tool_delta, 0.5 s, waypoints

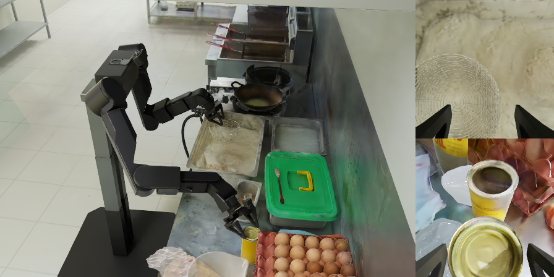R 156 1133 1054, 58 58 -57, -70 0 -72, 74. L 71 1096 1765, 61 79 -7, -17 5 -98, 58. Camera 1284, 0 56 83, 100 0 0

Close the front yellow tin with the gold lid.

R503497419500483500499 L497508508501465507478
